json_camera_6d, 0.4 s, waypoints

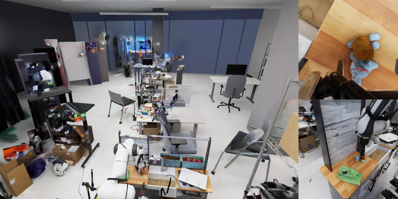R -103 846 1802, -1 92 39, -90 16 -40, 77. Camera 1710, 0 -92 -40
{"arm": {"position": [-0.103, 0.846, 1.802], "rotation": [0.435, 0.352, -0.829, -0.901, 0.161, -0.404], "gripper": 0.077}}

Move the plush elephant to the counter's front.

{"arm": {"position": [-0.102, 0.878, 1.822], "rotation": [0.403, 0.367, -0.838, -0.915, 0.158, -0.370], "gripper": 0.078}}
